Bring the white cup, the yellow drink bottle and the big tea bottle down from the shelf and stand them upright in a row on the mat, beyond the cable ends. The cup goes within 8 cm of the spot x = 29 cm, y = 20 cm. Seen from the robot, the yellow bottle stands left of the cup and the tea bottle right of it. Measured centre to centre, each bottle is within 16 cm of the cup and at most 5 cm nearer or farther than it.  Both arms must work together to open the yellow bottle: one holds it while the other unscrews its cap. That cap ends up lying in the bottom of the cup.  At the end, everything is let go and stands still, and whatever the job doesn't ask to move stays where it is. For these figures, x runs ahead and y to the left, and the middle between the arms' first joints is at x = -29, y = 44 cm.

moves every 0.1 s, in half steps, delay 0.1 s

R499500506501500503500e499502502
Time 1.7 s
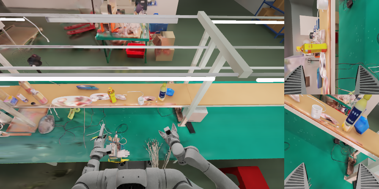C552 R553752362497564577586463534119e612718250 L425756360501534594499594466119e439726194

R497496523502502508500e498508508
R496490550503506515500e498518521
R497482578506506522500e495524534
R496472600511506526500e493528537
R499468615512508532500e491532545
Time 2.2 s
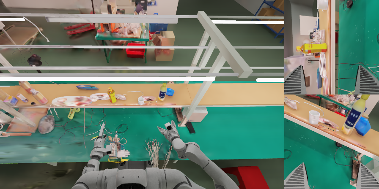C552 R551752373491563578591474532119e611721254 L425756360501534594499594466119e439726194

R502462631514508533500e490530556
R506456640516506529500e490526565
R513452644518504526500e491522570
R519450645518504521500e491516570
R524452640518502517500e491510570
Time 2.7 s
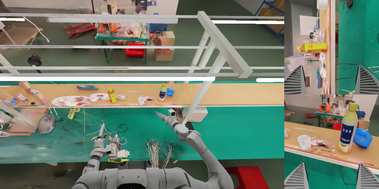C552 R551748404479551583596496526119e608729267 L425756360501534594499594466119e439726194

R528448633518500512500e493504567
R531454619518500510500e494500562
R533454607518500505500e494496553
R529462589515498501500e495492547
R527466572513498498500e497490539
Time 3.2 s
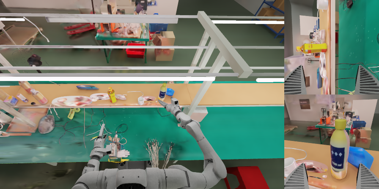C552 R556743433474539588596502528119e606730281 L425756360501534594499594466119e439726194

R523472554511500497500e497492530
R516476534508500498500e498494520
R508484515e500496509
R504492505
R502496501
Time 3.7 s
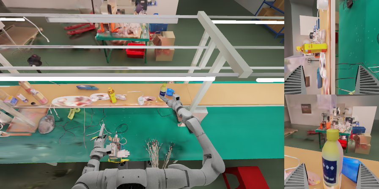C552 R560739442473534590596499529119e606729287 L425756360501534594499594466119e439726194

R502496501
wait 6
R498504512496502500494
R495510522494504499494
R493506526494504499493
R492504527493504501500
R492506527493506501500
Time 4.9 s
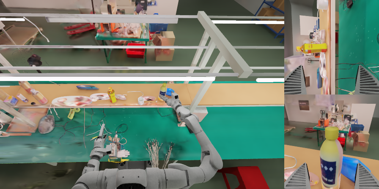C552 R559742446476538589596498526110e604729292 L425756360501534594499594466119e439726194

R490504527493504501500
R488506523493502501500
R491504525493504501494
R488508526493504501494
R487508525493504501494
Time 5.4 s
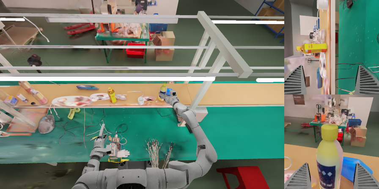C552 R558745452480544588597499522105e599730302 L425756360501534594499594466119e439726194

R488508526494504499500
R487508527494504499500
R490508527492504498500
R490506522494504499500
R492500514497502501494
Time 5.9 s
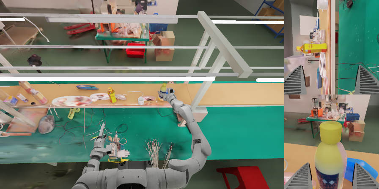C552 R556748458484550585598499519100e593730311 L425756360501534594499594466119e439726194

R495502504498500499494
R498504499498500499488
R498504499498500499488
R498504499498500499488
R498504499500500500488
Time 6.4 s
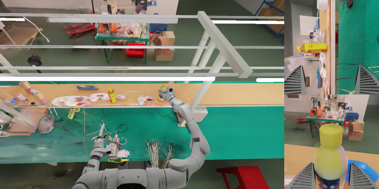C552 R556747459485550585598499518081e591730313 L425756360501534594499594466119e439726194

R498504499500500500488
R498504499500500500488
R498504499500500500488
R498504499500500500488
R498502499500500500494
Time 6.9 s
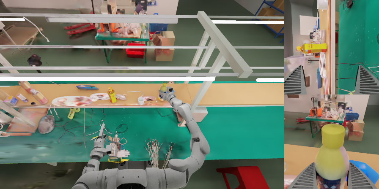C552 R556747459485550585598499518074e591730313 L425756360501534594499594466119e439726194

R498502499498500499494
R501486494498498499494
R502472488500498500504
R505458469
R510448456
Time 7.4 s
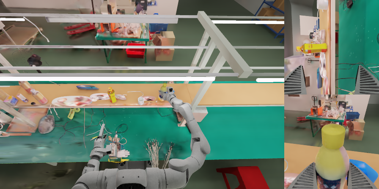C552 R556745457485551585598499519074e592729313 L425756360501534594499594466119e439726194

R510464456
R509474462
R505484478
R502492492
R498492499
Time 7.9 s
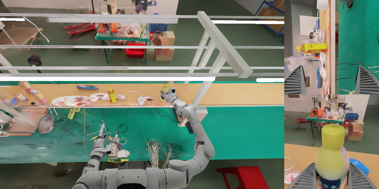C552 R558739449485551585598498519074e596727309 L425756360501534594499594466119e439726194

R500490500
R499490502
R499488502
R499490502
R499492502
R500494500
R500496500
